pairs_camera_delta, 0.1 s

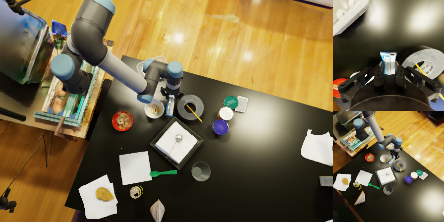R 29 -76 1406, -5 44 89, 99 17 -3, 37. Camera 1405, 0 -26 -97

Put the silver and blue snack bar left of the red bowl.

position x=+2 y=-5 z=-17 rotation rx=-0.1 ry=+0.1 rz=-0.2 grip=-1
